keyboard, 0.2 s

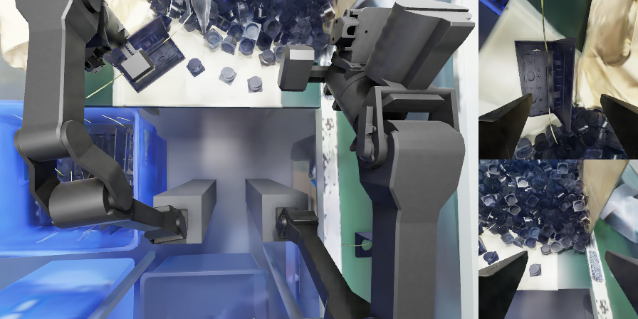R 168 362 192, 0 67 75, 100 0 0, 86. L -247 496 278, -21 93 30, -56 -37 74, 75. Camera 643, 4 100 2, 100 -4 0

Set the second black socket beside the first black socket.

L> a36 r30 s3
